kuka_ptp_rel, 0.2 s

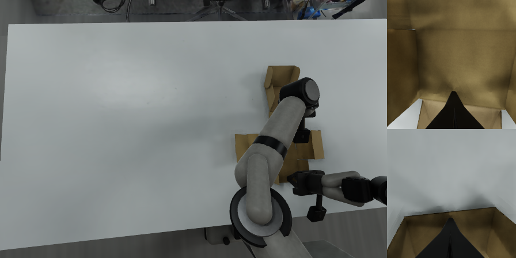R joints -67 40 -103 -121 -45 -1 -50, 225 5 14, 0 17 -99, 2 99 17, 0. L joints -50 21 -58 -75 -49 -49 -62, 456 1 29, 0 -16 -99, 2 99 -16, 0. Camera 347 381 624, 12 -8 -99, -7 -100 7

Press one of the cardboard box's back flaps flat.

R: PTP_REL {A1 -0.38, A2 0.00, A3 0.24, A4 -0.27, A5 0.26, A6 -0.20, A7 -0.28}
L: PTP_REL {A1 0.73, A2 -1.17, A3 0.43, A4 1.84, A5 -1.73, A6 -0.69, A7 0.76}
